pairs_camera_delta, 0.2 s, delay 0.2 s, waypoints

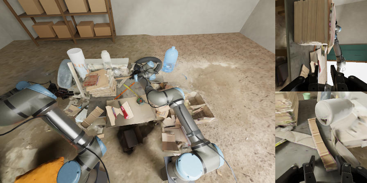R -84 -175 1320, -74 35 57, 14 -75 64, 51. L -577 17 965, 94 -3 33, 23 -64 -73, 30. Camera 897, -2 -65 -76

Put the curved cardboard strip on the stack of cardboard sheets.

R: position x=+4 y=+6 z=-11 rotation rx=-0.1 ry=-3.6 rz=-3.9 grip=-43 | L: position x=+11 y=+109 z=-42 rotation rx=-2.3 ry=-4.2 rz=+6.3 grip=+1
